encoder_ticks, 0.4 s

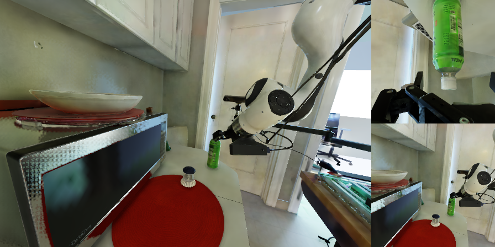R joints -46 19 31 -143 -117 130 150, 480 -232 202, 36 -72 -59, 89 46 -1, 88. Camera 478 391 400, 31 -93 -21, -94 -33 7
1528,2264,2399,416,721,3525,3755,88

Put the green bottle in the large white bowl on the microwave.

1538,2301,2392,432,705,3487,3782,88
